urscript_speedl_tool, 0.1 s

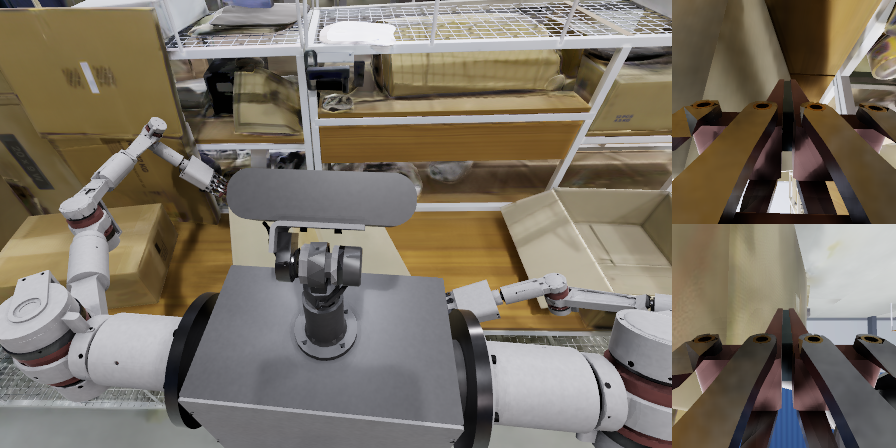R 164 767 442, -90 43 0, 0 -1 -100, 0. L -366 761 912, 68 73 1, -2 0 100, 0. Base. Head 0 47. Camera 981, -2 70 71, 100 3 0

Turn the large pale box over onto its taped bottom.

speedl(in_tool([0.003, 0.003, 0.015, 0.01, -0.02, 0.02]), a=5) # right
rq_move(255) # right
speedl(in_tool([0.005, -0.001, 0.006, 0.00, 0.00, 0.00]), a=5) # left
rq_move(255) # left
set_base([0.000, 0.000, 0.00])
set_head([0.00, 0.00])
